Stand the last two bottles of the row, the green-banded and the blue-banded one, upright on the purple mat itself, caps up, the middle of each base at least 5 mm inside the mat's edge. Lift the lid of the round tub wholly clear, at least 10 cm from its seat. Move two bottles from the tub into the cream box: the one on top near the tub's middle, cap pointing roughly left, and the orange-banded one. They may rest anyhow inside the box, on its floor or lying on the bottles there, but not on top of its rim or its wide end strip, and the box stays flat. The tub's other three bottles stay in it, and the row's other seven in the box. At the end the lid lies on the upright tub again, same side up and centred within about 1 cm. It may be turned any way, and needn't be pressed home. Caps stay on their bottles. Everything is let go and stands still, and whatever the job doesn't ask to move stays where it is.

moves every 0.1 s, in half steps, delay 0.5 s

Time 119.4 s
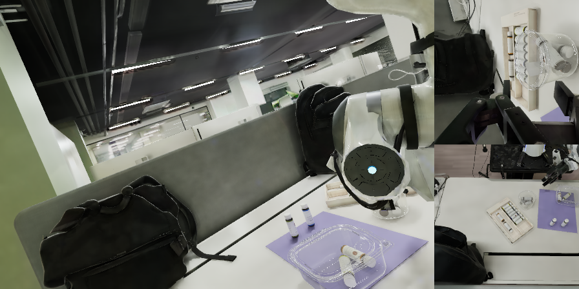C503 R588569399547540578478591466050e597431325

hold
hold
hold
hold
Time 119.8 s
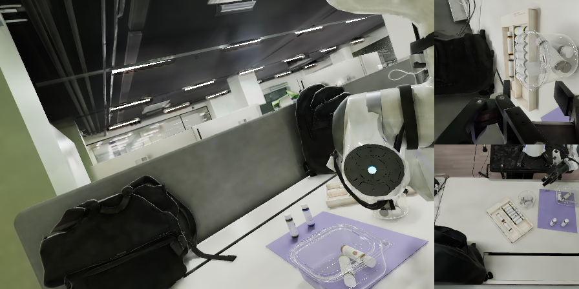C503 R588569399547540578478591466050e597431325

done
